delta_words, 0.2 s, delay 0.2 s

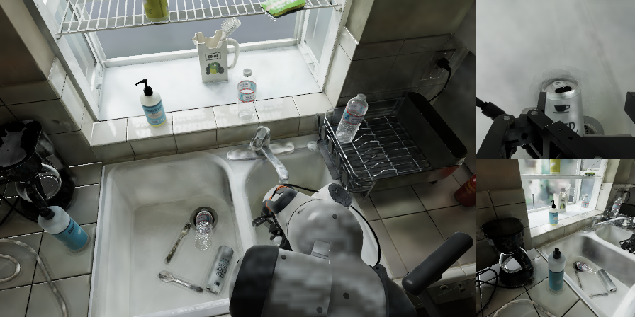R 144 978 385, -31 95 3, -91 -30 30, 80. Camera 885, 0 80 60, 100 1 0

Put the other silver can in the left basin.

R right 8 down 11 away 22 tipaway 6 ccw 1 tipright 5 open 1
